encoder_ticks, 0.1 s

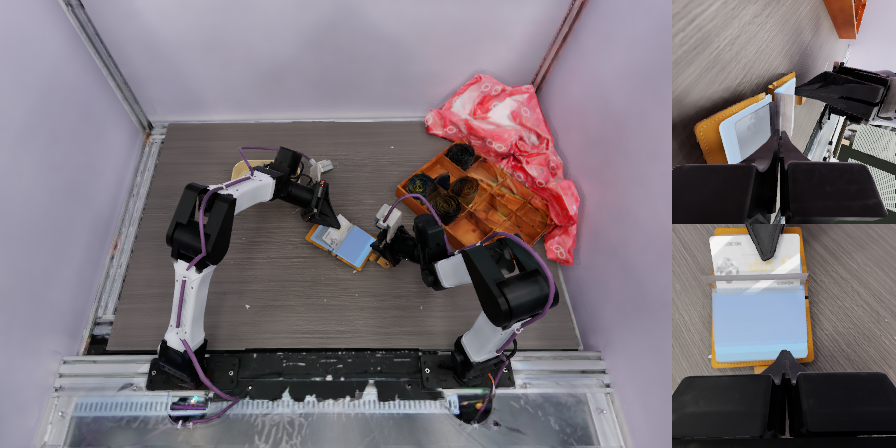R joints 18 96 24 41 -33 -18, 308 -114 22, 51 75 -43, 83 -56 0, 0. L joints -24 132 91 -23 57 -19, 360 -18 48, -12 -87 -48, -26 -44 86, 0. Camera -158 -29 966, 49 1 -87, -1 -100 -2
2257,3135,2320,2516,1668,1839,0,1774,3546,3087,1781,2698,1829,0

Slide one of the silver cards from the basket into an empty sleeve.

2256,3133,2327,2489,1674,1839,0,1773,3544,3088,1781,2694,1834,0
